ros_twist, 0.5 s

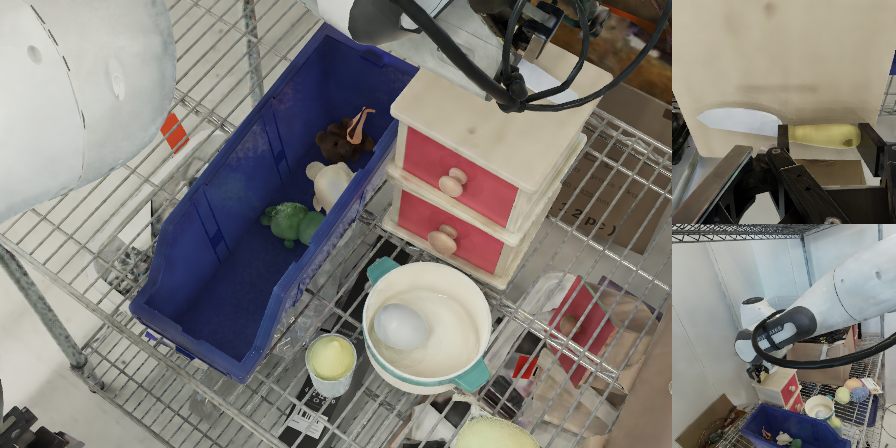R 866 19 236, 32 -4 -95, -9 99 -7, 54. Camera 357 -240 917, 35 31 -88, 66 -75 0

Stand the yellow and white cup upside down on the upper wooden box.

twist: {linear: {x: -0.003, y: 0.004, z: -0.003}, angular: {x: 0.01, y: 0.01, z: 0.00}}
gripper: {position: 0.070}
